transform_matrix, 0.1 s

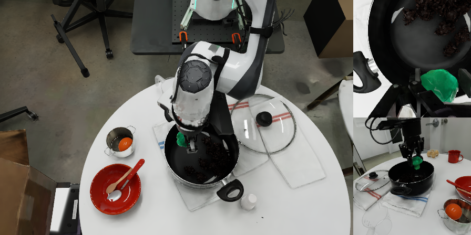R 574 -121 161, 0 2 -100, 100 10 0, 52. Camera 894 -162 947, -45 1 -89, 2 100 0
matrix: -0.098 0.995 -0.004 0.574 0.995 0.098 0.016 -0.121 0.016 -0.002 -1.000 0.161; gripper: 0.052

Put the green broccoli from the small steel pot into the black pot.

matrix: -0.081 0.997 -0.009 0.580 0.997 0.081 -0.002 -0.116 -0.001 -0.009 -1.000 0.100; gripper: 0.012
